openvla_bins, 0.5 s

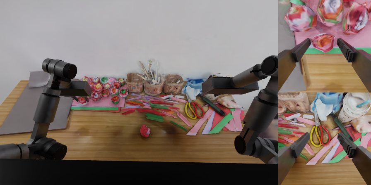R 335 10 630, 0 25 97, 100 2 0, 57. L -318 42 744, -1 44 90, 100 2 0, 53. Base. Head 0 50. Camera 653, 1 -64 -77

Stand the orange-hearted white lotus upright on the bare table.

128 128 128 128 128 128 157 127 133 138 128 128 128 132 128 128 128 128 128
